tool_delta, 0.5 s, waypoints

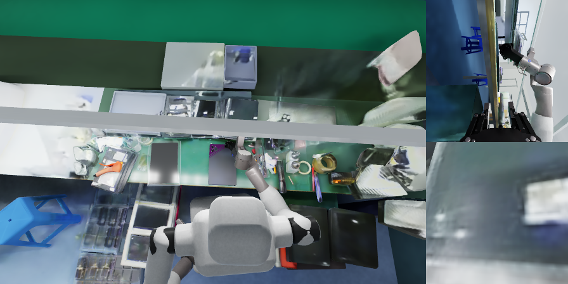R 80 1244 425, -21 77 61, 96 29 -5, 4. L -25 1255 57, 41 0 91, 0 -100 0, 33. Camera 1258, -1 95 33, 100 2 0

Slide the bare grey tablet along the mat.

R480503494499486500499 L500499500500500500501
